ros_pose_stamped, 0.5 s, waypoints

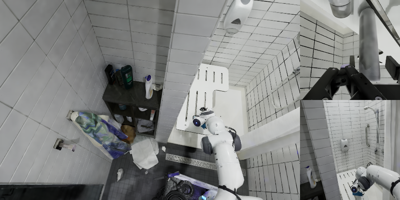R 760 38 -228, 70 -40 -59, 49 87 0, 56. Camera -13 416 1217, 44 13 -89, 29 -96 1
pose: {position: {x: 0.7605, y: 0.0376, z: -0.2276}, orientation: {x: 0.228, y: 0.862, z: -0.116, w: 0.438}}
gripper: {position: 0.0558}

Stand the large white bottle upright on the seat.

pose: {position: {x: 0.7357, y: 0.0499, z: -0.2079}, orientation: {x: 0.241, y: 0.866, z: -0.118, w: 0.423}}
gripper: {position: 0.0564}
